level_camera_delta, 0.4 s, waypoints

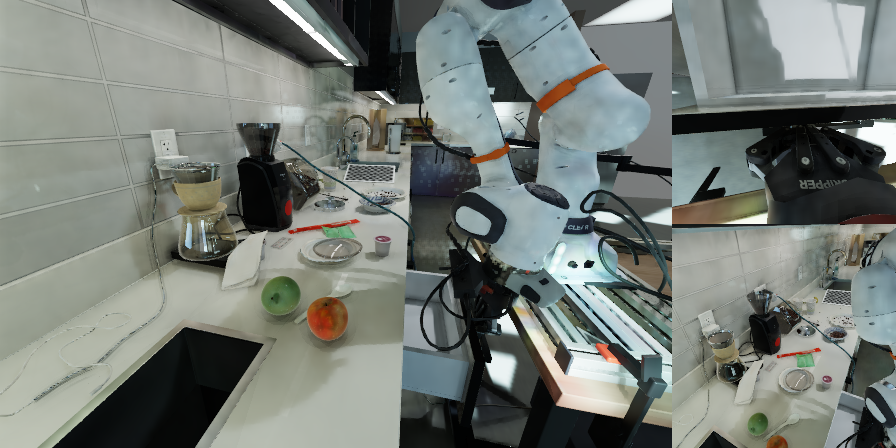R 316 447 505, -8 98 18, 28 -15 95, 0. Camera 340, 0 35 94, 100 0 0

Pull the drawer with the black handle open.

R531503485496499491499
